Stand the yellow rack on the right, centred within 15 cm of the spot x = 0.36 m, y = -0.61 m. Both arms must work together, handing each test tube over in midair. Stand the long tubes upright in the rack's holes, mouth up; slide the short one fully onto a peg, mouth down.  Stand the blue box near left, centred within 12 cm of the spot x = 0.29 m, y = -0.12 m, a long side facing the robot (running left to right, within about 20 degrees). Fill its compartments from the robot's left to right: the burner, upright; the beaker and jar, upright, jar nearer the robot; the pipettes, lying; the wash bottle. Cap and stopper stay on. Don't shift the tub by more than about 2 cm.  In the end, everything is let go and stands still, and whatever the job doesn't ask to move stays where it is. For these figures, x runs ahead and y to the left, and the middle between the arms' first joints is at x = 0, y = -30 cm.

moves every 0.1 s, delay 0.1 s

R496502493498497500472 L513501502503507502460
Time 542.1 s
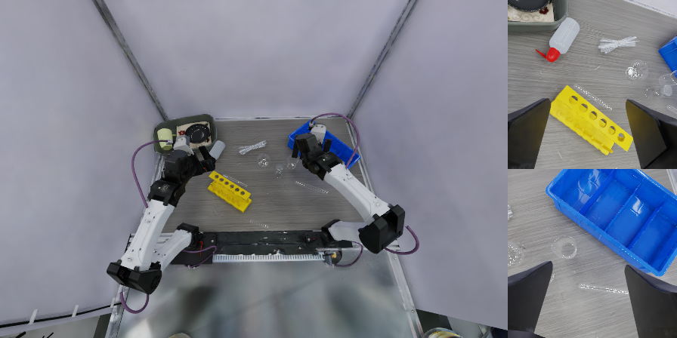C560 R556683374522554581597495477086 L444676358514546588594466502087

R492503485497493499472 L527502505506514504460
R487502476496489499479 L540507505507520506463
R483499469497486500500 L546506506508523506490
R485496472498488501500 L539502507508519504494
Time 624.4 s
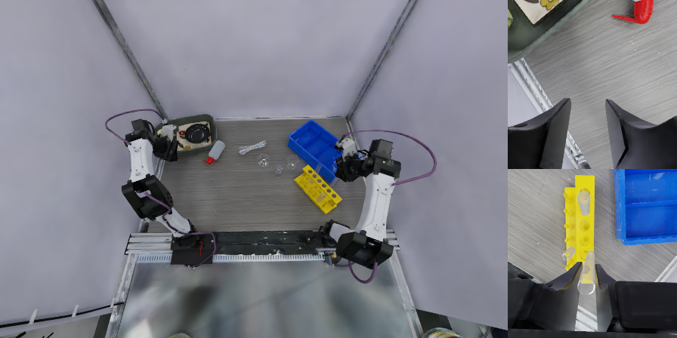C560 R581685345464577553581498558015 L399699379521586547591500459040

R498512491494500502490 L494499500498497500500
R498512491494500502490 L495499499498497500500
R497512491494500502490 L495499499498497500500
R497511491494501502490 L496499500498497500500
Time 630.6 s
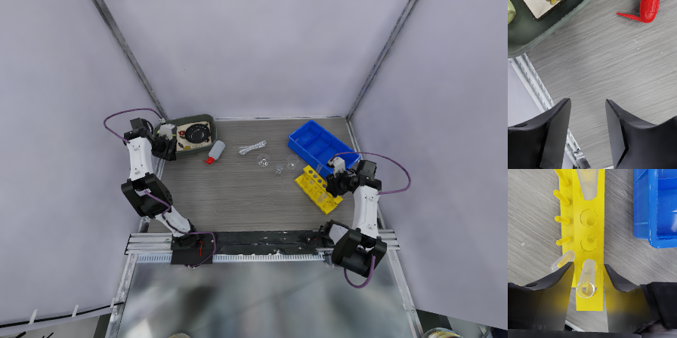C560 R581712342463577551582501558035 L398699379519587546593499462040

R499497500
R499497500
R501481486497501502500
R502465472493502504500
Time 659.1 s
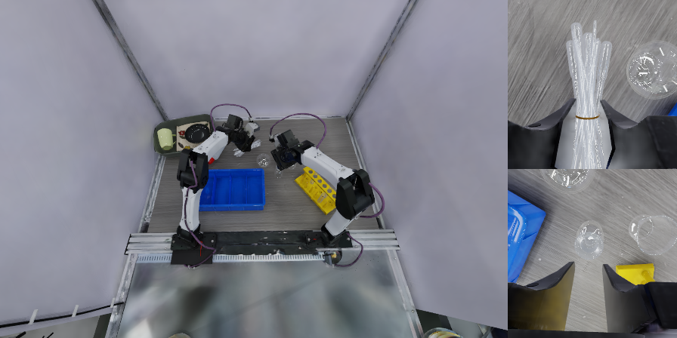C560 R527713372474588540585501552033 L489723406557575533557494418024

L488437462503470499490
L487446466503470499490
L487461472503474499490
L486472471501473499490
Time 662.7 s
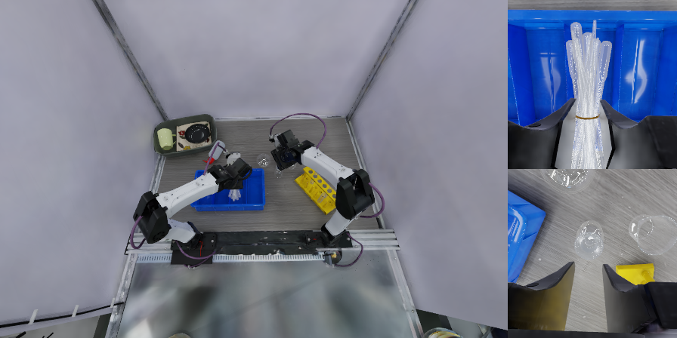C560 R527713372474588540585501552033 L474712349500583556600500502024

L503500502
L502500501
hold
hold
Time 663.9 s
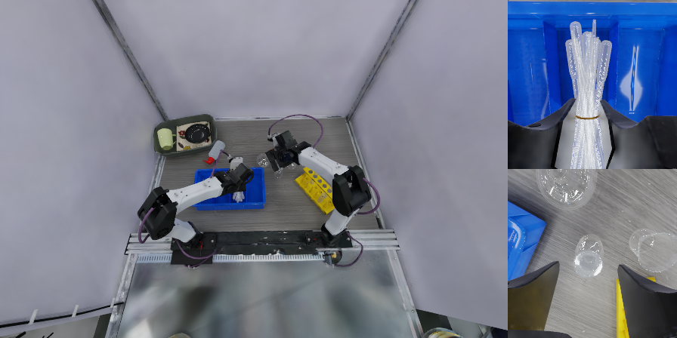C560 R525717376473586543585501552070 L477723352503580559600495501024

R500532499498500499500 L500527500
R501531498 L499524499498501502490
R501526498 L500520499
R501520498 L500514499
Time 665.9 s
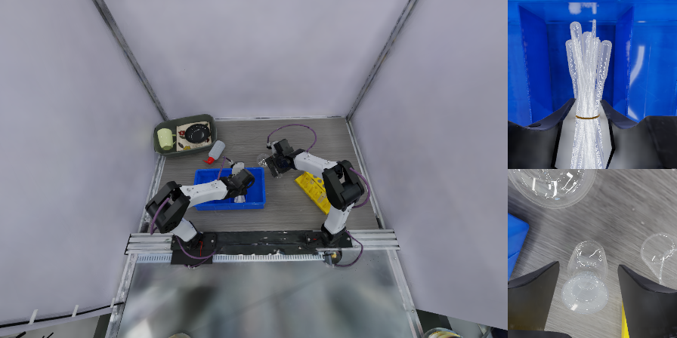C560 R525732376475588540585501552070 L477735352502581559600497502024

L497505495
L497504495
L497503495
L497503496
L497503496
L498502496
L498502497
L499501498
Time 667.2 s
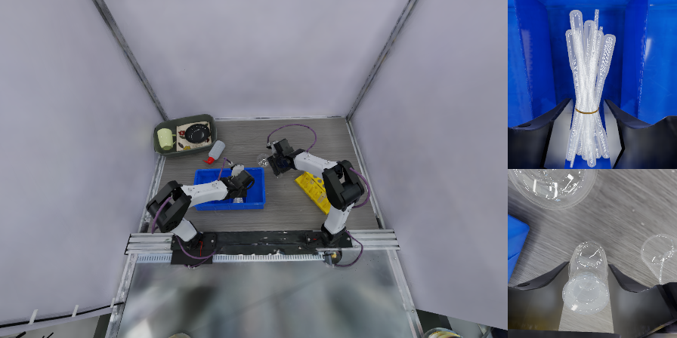C560 R525732376474588540585501552044 L475738350500584555600500500035

R500499500500500500460 L504495506503499498500
R500499500500500500460 L504495506503499498500
R505489492496500498490 L496486499500499502500
R509479484492500496490 L489477492497499506500
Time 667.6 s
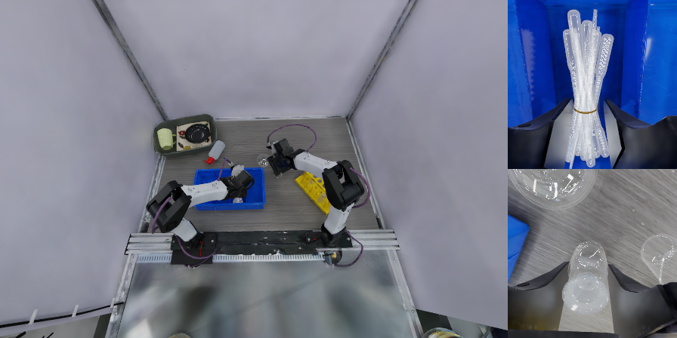C560 R525732376474588540585501552044 L475738350500584555600500500035

R503455485494499497490 L494453495498501503500
R495432492498498500490 L502429503501504499500
R484424500505496506490 L502425516504503493500
R478429503509495509490 L495433523506501491500
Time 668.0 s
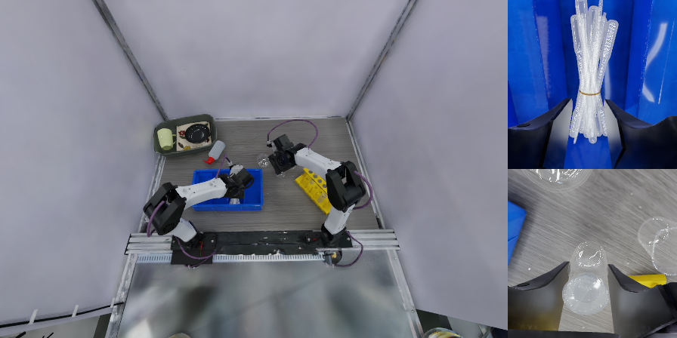C560 R526723374477591535585501552044 L472730346495588548600507498036

R474443498508494510490 L481451523504499493500
R477461496505494508490 L482466518503499496500
R469468494505492509490 L482468521503500495500
R462470491506490510490 L481467525504500494500
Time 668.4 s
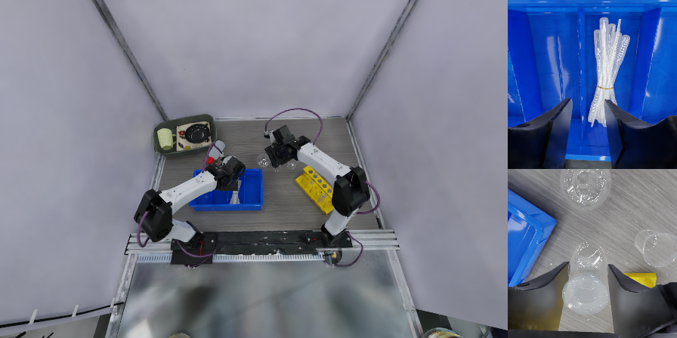C560 R520708374469587540582503556044 L465721348496590544600505501036

R453468487508488512490 L474466528505499493500
R456467490508489512490 L479466528507498494500
R456470491509489513490 L479467527507499494500
R456474491510489512490 L477466529507499495500
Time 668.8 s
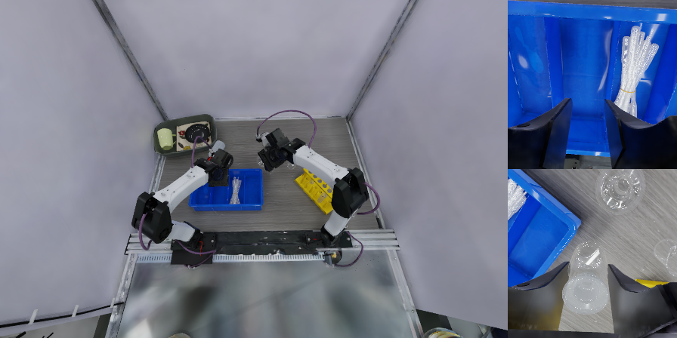C560 R511706368462585536576506565044 L454719352495592538600503505036

R452479488510487512490 L470466532506498495500
R459482489508489510490 L476469529508499496500
R462490486506488507490 L476471528507500496500
R465497484505488503490 L474474527506500497500
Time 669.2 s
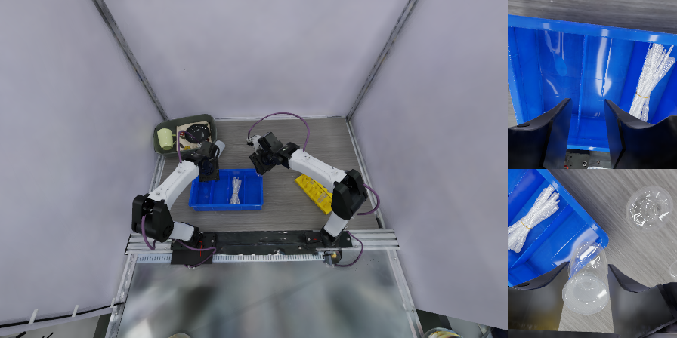C560 R500704364453581535568508573044 L444715356495593535599501511036

R461503479504485501490 L467471531505498497500
R467504484504487500490 L473474530506498498500
R465506486503487498490 L473475529505499499500
R462504488502487497490 L471476527504499499500
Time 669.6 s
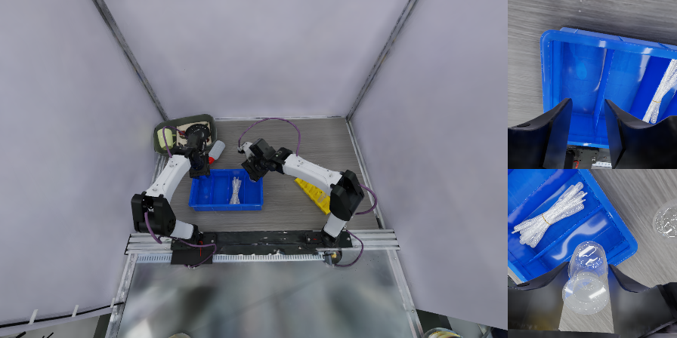C560 R492706356450582529558507581044 L434712359495595531599500515036

R455501484502485496490 L463474530504498499500
R463498486502487497490 L470476528506498500500
R467498483501487496490 L470476526505499500500
R470499483500487494490 L468476525504499500500
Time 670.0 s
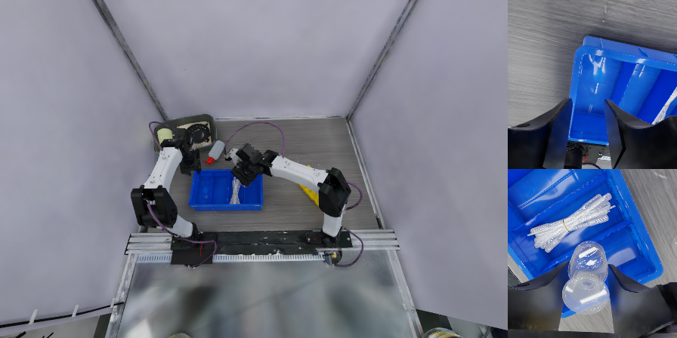C560 R481708350450584522547505588044 L424709363495596526598500520036

R463499480500485493490 L460474529503497500500
R470500483500488494490 L467478525505497501500
R471501480500488494490 L468478525505498501500
R472499482499489494490 L469478525505498501500
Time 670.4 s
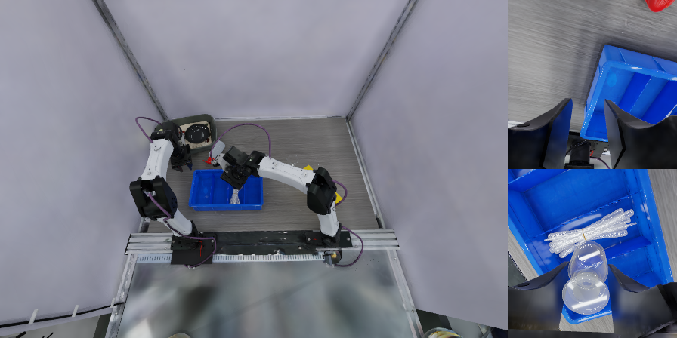C560 R472709345452587515536503593044 L414707367495598522597499525036

R466496485500488495490 L464475531506497501500
R467497485500489496490 L463477529506496502500
R474499485500490497490 L471480524506498503500
R481499488500493498490 L480481521507499503500
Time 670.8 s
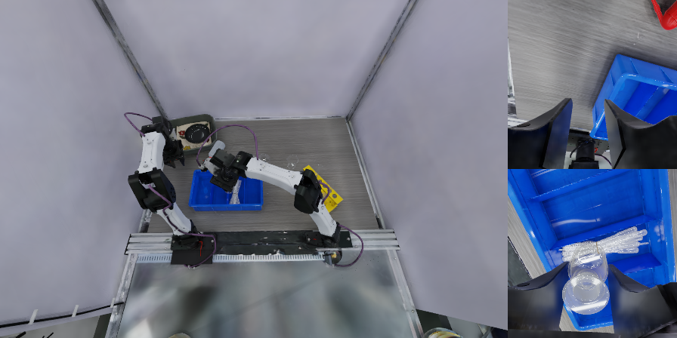C560 R461708341454588511528502596044 L404705372496598519596499529036

R483497493501494499490 L484481520508500503500
R483495495501495501490 L485482520509499503500
R484496495501495501490 L485482520509499503500
R486497495501496501490 L486483519509499503500
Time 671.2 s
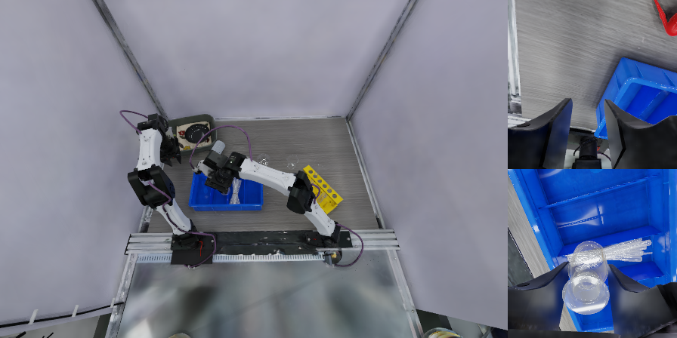C560 R457708340455589509524502597044 L401704373495598518595499530036

R487498495501496501490 L487483519509500503500
R486498495501496501490 L487483519509499503500
R486497495501496501490 L487483520509499503500
R487498495500496501490 L488484519509499504500
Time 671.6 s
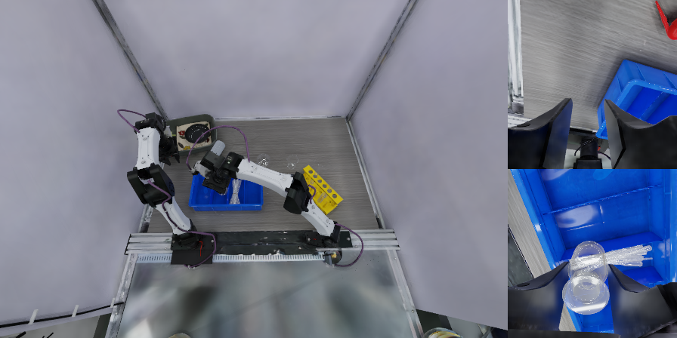C560 R454707339454589509522501598044 L399703375496598518595499531036

R491499495500497501490 L490484517509500504500
R495499495 L492485516509500504500
R496499496 L492484516510500504500
R495499496 L492484516510500504500
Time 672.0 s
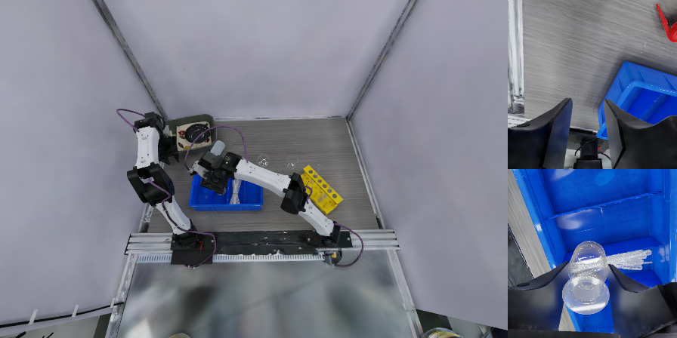C560 R453707339454588509521501598044 L399703375496598517595499531036

R495499496 L492484516510500504500
R495499496 L492485516509500504500
R495499497 L493487514508500503500
R497499498 L495491509506500502500
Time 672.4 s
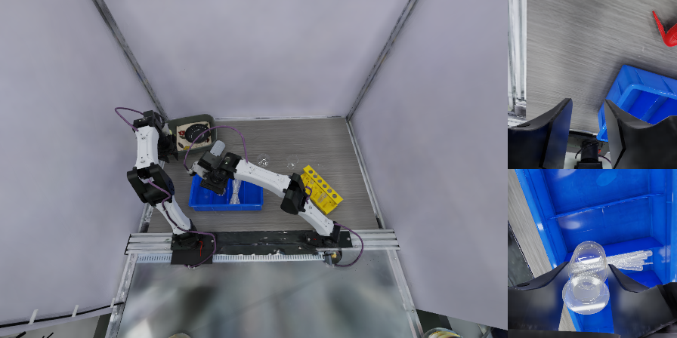C560 R452707338454588508520501598044 L398701377494598521595499531037

L496496504503500502500
L499498501
hold
L501499498
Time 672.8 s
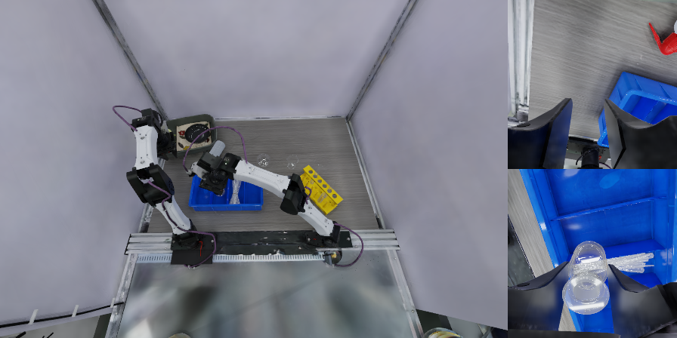C560 R451707338453588507519502598044 L397699380493597525595499531037

L501499498
L501499498
L501499498
L501499498
L501499498
L501500498
L500501498
L500502498
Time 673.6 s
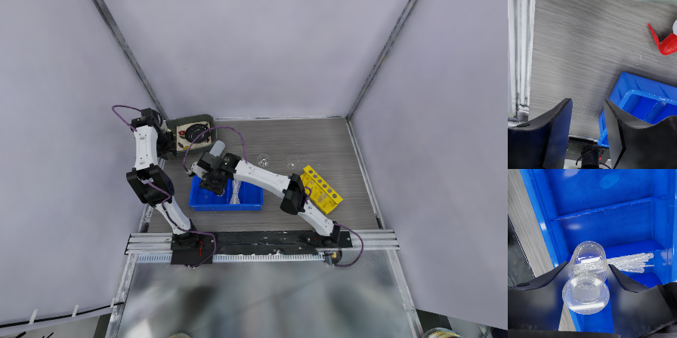C560 R451707338453588507519502598044 L397699380493596526595499531037

L500503498
L501503499
L501503499
L500502499
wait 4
R486506503502501504490
R472511506503501507490
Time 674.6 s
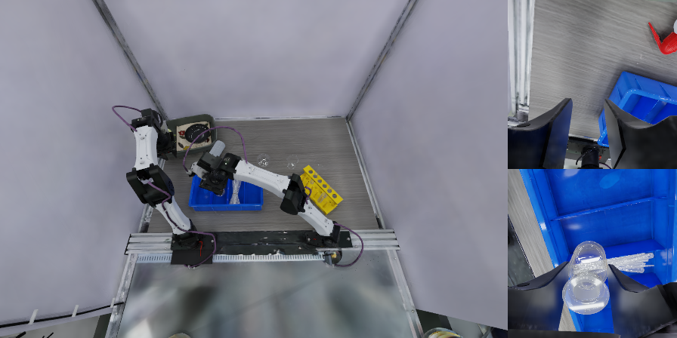C560 R451707338453588508519502598044 L397699379493596526595499531037

R472511506503501507490
R479525504502501504490
R489533500
R494533498501501501490
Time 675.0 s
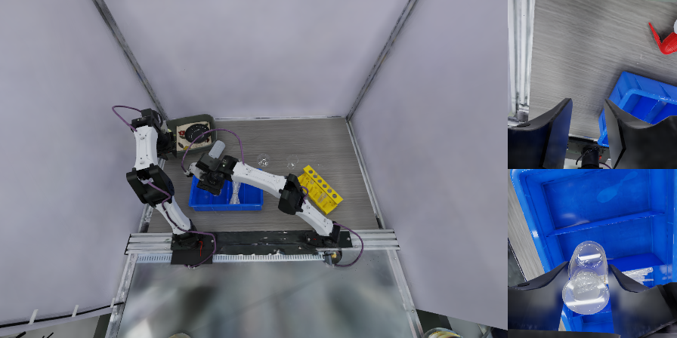C560 R447713340450586509519501598044 L397699379493596526595499531037

R497527497501501500490
R493506499502501504490
R489499501503501506490
R494502499502501504490
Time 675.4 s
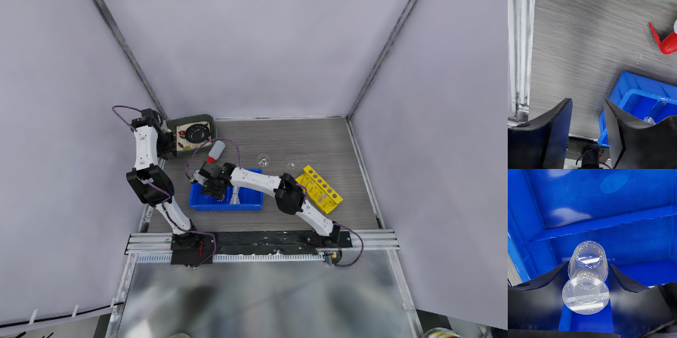C560 R448726339454589507519502598044 L397699379493596526595499531037

R496498499502501504490
R496495499502501503490
R496493498502501503490
R497493498502501503490
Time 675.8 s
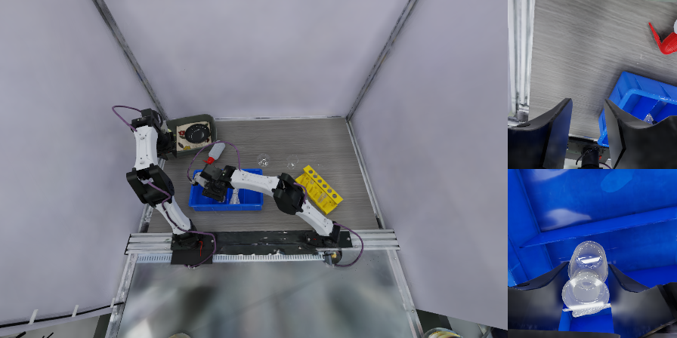C560 R448730339454589507519502598044 L397699379493596526595499531037

R499496497501501502490
R500499497
R501501497500501500490
R501501497
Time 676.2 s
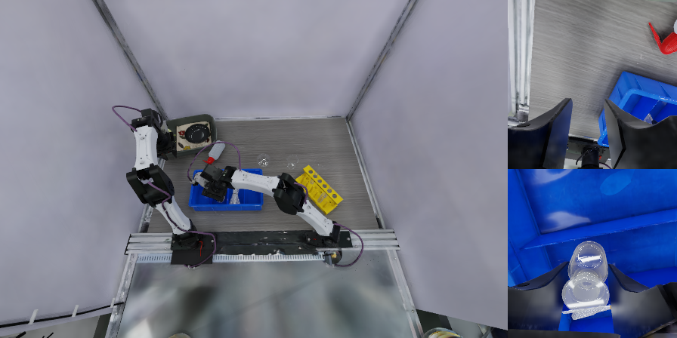C560 R448730339453588508519502598044 L397699379493596526595499531037

R501501496
R501500496
R501501496
R501500496
R501500496
R502500497
R502500497
R502501497
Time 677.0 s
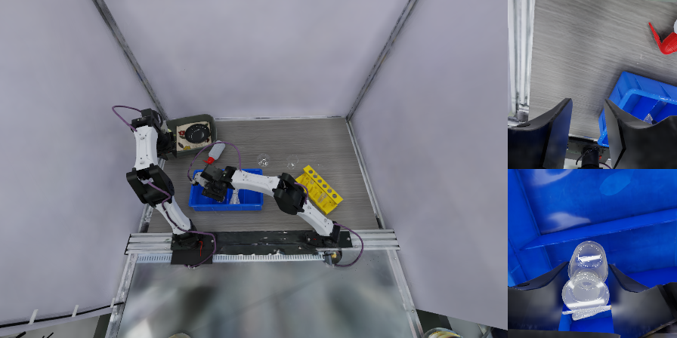C560 R448730339452588508519501598044 L397699379493596526595499531037

R502501497
R502501497
R502501497
R502501498
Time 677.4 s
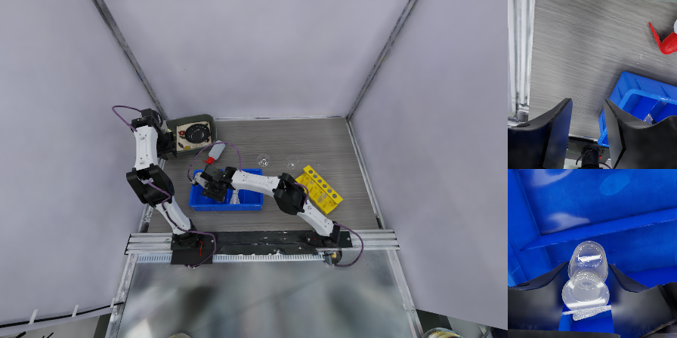C560 R448730339452588509520501598044 L397699379493596526595499531037

R502500498
R502500498
R502500498
R502501499
R502501499
R502500499
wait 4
R501501499500500499514
R501500500500500499511
R500500500500500500511
R497499502
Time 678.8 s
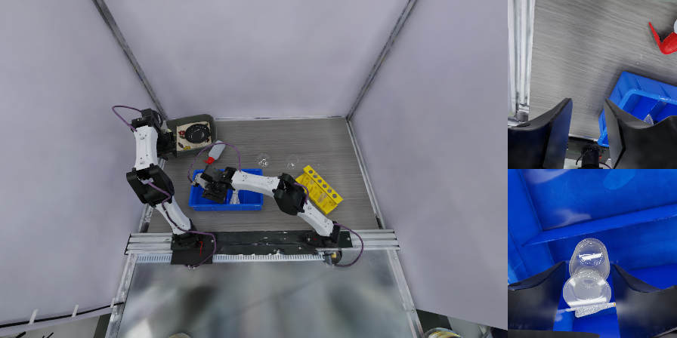C560 R449730337454589507520502598055 L397699379493596526595499531037

R495498503
R496498503
R502487501500501499500
R508475499499501496500
R502453509502504503500
R494433520506506511500
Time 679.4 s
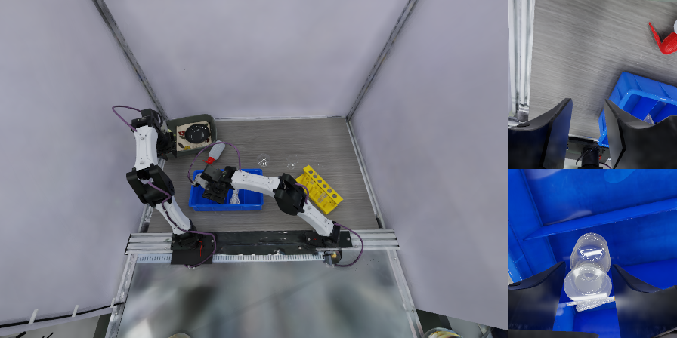C560 R450728337456590507520502598055 L397699379493596526595499531037

R504442529507510512500
R517448536507512511500
R528456542507514510500
R526470541507514507500
